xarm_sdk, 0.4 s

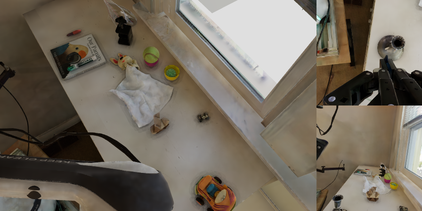R 223 -333 214, 10 43 -90, 99 -13 5, 7. Camera 234 -392 812, 33 30 -90, 65 -76 -1
arm.set_servo_cartesian([223.5, -332.7, 213.7, 176.9, -25.9, 83.6])
arm.set_gripper_position(63)

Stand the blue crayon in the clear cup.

arm.set_servo_cartesian([209.3, -415.6, 195.9, 179.8, -32.2, 80.5])
arm.set_gripper_position(0)
